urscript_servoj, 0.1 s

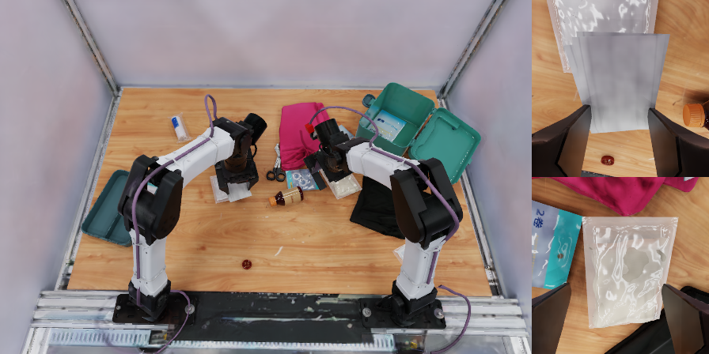R joints 25 109 71 -27 11 -6, 382 -167 34, 44 0 -90, 43 -87 22, 86. L joints -31 112 88 -59 -11 -46, 320 116 74, 18 11 -98, 28 -96 -5, 54. Camera -170 18 979, 50 2 -87, 2 -100 -1
servoj([0.4426, 1.9086, 1.2418, -0.4715, 0.1967, -0.1093]) # right
rq_move(2) # right
servoj([-0.5474, 1.9623, 1.5367, -1.0290, -0.1916, -0.8114]) # left
rq_move(95) # left

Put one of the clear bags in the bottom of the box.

servoj([0.4330, 1.9249, 1.2082, -0.4362, 0.2278, -0.0951]) # right
rq_move(0) # right
servoj([-0.4599, 1.7955, 1.3792, -0.9592, -0.1498, -0.6339]) # left
rq_move(214) # left
